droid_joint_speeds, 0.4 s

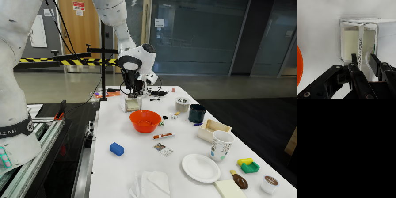R joints 13 28 26 -122 36 156 -11, 443 428 134, -11 47 -88, -22 85 48, 24. Camera 340 -513 514, 18 90 -39, 98 -16 8

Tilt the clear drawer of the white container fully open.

[0.00, 0.00, 0.00, 0.00, 0.00, 0.00, 0.00, 0.71]
